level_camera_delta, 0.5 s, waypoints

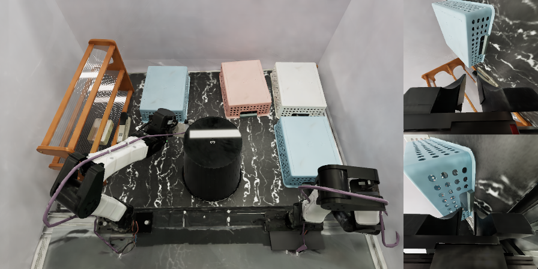R 405 914 300, -2 58 81, -1 81 -58, 27. L -200 808 550, -2 59 81, 0 81 -59, 25. Camera 940, -2 86 51, 100 2 0

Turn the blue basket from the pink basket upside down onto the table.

R503487473501500499499 L500500500500500500501
